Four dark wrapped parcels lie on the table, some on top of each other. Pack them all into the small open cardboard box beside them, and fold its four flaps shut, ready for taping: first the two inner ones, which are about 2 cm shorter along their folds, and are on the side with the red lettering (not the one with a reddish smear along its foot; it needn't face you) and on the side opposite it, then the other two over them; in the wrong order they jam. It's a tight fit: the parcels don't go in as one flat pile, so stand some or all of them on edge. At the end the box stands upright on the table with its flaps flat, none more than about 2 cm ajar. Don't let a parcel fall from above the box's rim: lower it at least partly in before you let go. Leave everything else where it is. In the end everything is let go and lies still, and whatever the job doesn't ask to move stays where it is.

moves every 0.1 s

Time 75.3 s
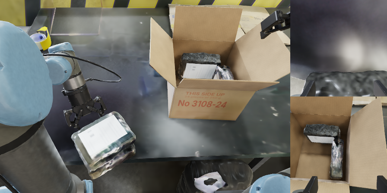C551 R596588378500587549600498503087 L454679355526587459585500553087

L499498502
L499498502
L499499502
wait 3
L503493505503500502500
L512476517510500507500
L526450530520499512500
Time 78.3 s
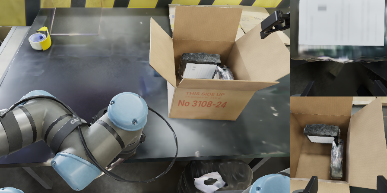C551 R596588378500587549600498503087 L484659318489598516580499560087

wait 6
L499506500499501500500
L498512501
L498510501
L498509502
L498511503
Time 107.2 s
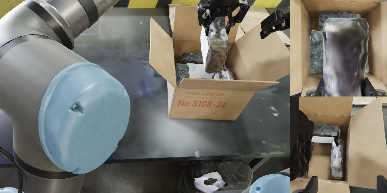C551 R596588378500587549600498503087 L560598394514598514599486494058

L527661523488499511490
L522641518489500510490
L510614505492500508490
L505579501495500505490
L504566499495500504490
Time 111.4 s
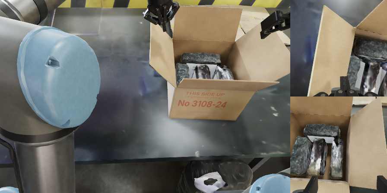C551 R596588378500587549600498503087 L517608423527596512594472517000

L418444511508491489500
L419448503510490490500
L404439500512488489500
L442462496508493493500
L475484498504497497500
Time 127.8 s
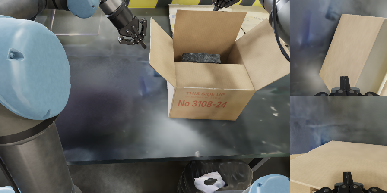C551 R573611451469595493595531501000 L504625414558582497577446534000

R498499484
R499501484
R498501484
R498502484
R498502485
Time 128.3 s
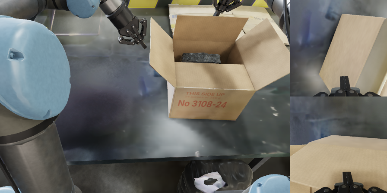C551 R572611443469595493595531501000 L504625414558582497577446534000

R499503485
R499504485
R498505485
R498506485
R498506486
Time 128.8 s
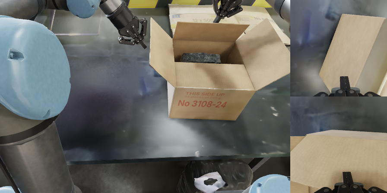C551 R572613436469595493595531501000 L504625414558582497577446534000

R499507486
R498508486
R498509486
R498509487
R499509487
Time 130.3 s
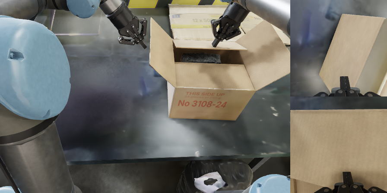C551 R572628421469595493595531501000 L504625414558582497577446534000

R499515494
R499515495
R499515495
R499514496
R499510497
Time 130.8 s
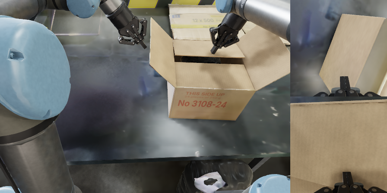C551 R572635419469595493595531501000 L504625414558582497577446534000

R499509499
R499509499
R499511499
R499508499
R499508499
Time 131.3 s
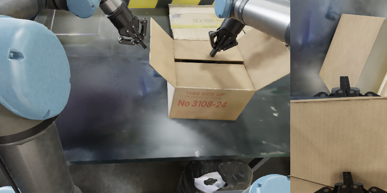C551 R572638419469595494595531501000 L504625414558582497577446534000

R499508499
R499507499
R499504500
R499502500
R499496500
R500489500
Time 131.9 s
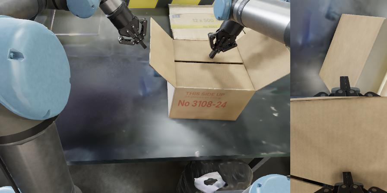C551 R571640419469595493595531501000 L504625414558582497577446534000

R500484500
R500482500
R500488500
R500494500
hold
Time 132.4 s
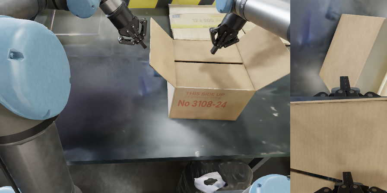C551 R571634419469595493595531501000 L504625414558582497577446534000

hold
R510492504501501500500
R538475513505505501500
R577450522510511502500
R613429521514515503500
R635415510517517502500
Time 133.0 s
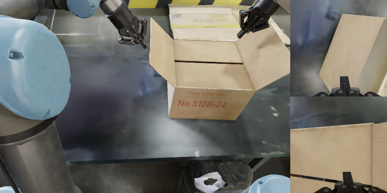C551 R595619425467594507594534493000 L504625414558582497577446534000

R591443501511511500500
R590443490511512499500
R594440480511512498500
R611429470514514497500
R569453475509509497500
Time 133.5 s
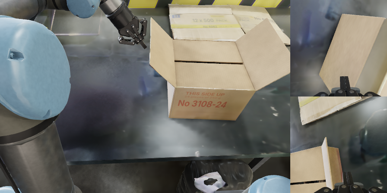C551 R646587419473590534592535480000 L504625414558582497577446534000

R530479487504504498500
R507494496
hold
hold
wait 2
R480545497489498511500
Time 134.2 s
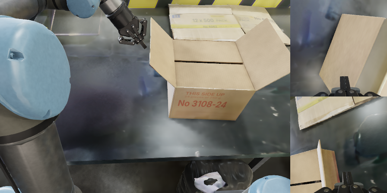C551 R650585417474590535591535479000 L504625414558582497577446534000

R439621483468496531500
R444610484471497528500
R448589478474499524500
R478534489489500510500
R483526492492500507500
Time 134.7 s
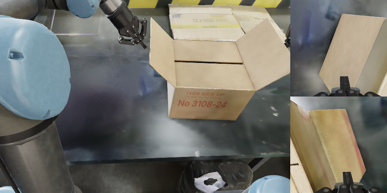C551 R630622409443582502576554465000 L504625414558582497577446534000

hold
hold
hold
hold
R496500500 L504499499
R492499500 L508498498
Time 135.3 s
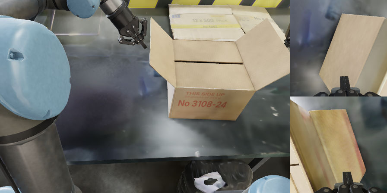C551 R629622409443582502576554465000 L505625414558582497577447534000

R489497501 L512496499
R489496501 L512495500
R489496501 L512496501
R489497500 L511496500
R488496500 L513496501
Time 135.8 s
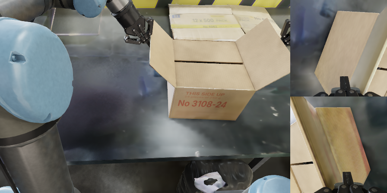C551 R624621410443582502576554465000 L510624413558582497577447534000

R486495500 L514495500
R486492501 L514493501
R487491501 L513490500
R487490501 L512489501
R486490501 L512489500
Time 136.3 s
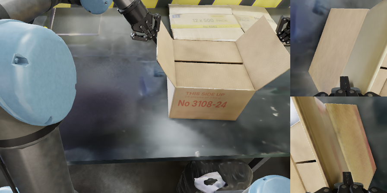C551 R618617410443582502577554465000 L516620413558582497577446534000

R486492501 L512490500
R486493500 L513490500
R485494500 L514492500
R484494500 L515492500
R484496501 L515493499
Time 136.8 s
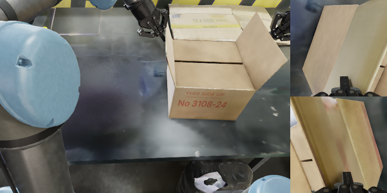C551 R611614410443582502577554465000 L522616413558582497577446534000

R485497501 L515493500
R485498501 L515495500
R484498500 L516496500
R484499501 L516497500
R484500501 L516497500
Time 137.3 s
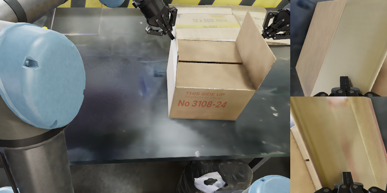C551 R604613410443582502577554465000 L529614413558582497577447534000

R484501501 L516498500
R484501500 L516499500
R484503500 L516500501
R484504501 L516500501
R484505501 L516502500
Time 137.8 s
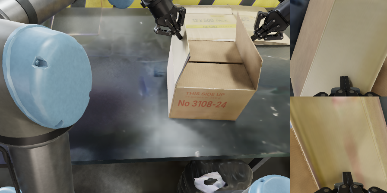C551 R597615411443582502577554465000 L537614412558582497577447534000

R485505501 L516503500
R486506500 L516504500
R486506500 L516504500
R486507500 L515506500
R486508501 L515506500
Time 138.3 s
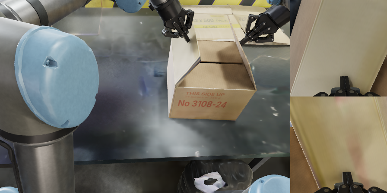C551 R591618411443582502577554465000 L544616412558582497577447534000

R487510501 L514507501
R487510501 L514508500
R488511500 L513509500
R489511500 L513509500
R490512500 L512511500
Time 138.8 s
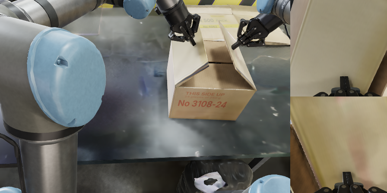C551 R586622411443582502577554465000 L549619412558582497577447534000

R490512500 L512511501
R491513500 L511512500
R491513500 L510513500
R492514501 L509513500
R493515501 L509515500
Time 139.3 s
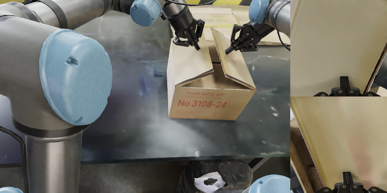C551 R581628411443582503577554465000 L554625412558582498577446534000

R495516500 L508516499
R495516500 L507516499
R496517500 L506516500
R496517501 L506516500
R498514500 L505517500
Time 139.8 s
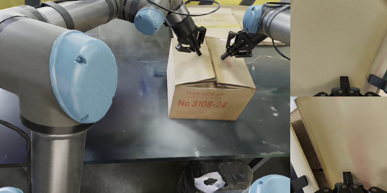C551 R579635411443582503577554465000 L558632412558582498577446534000

R498510500 L504517499
R499505500 L502514500
R499503500 L501510500
R500495500 L500505500
R500489500 L500503500
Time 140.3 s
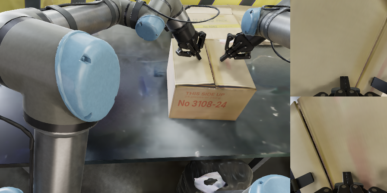C551 R579636411443582502577554465000 L558636412558582497577446534000

R500484500 L500495500
R500483500 L500489500
R502483500 L500484500
R504483500 L501481500
R505484500 L499481500
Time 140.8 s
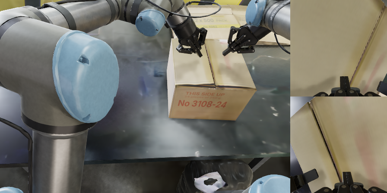C551 R579630411443582502577554465000 L558633412557582497577447534000

R505484500 L497481500
R505484500500500500540 L495482501500500500540
R506484500500500500540 L494482501501500499540
R506484500500500500540 L495482501501500499540
R506485500500500500540 L495482500501500500540
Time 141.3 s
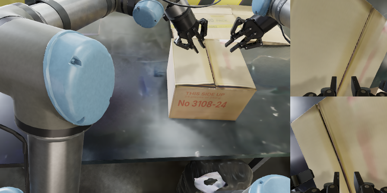C551 R582622411443582502577554465031 L557625412558582497577446534031

R506484500500500500540 L495483501500500500540
R506484500500500500540 L494482501500500500540
R506484500500500500538 L494482501500500499538
R505485500500500500526 L495481500500500500526
R505484500500500500515 L495481501501500500514
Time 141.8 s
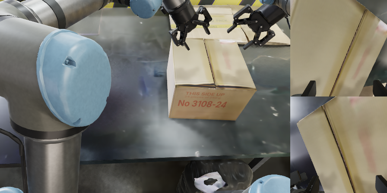C551 R584615411443582502577554464086 L554618412558582497577447534086

R505484500 L495481501
R504490500 L496488501
R502496500 L498493501
R501499500 L499498500
L499498500
L499498500
L500498501
hold
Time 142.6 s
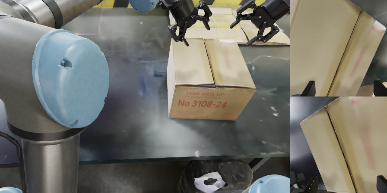C551 R585612411443582502577554464087 L553614412558582498577446534087

hold
hold
hold
hold
hold
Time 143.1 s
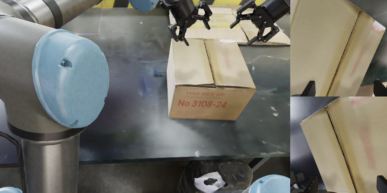C551 R585611411443582502577554464087 L553614412558582498577446534087

hold
hold
hold
hold
hold
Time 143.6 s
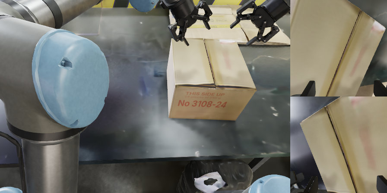C551 R585611411443582502577554464087 L553614412558582498577446534087

done
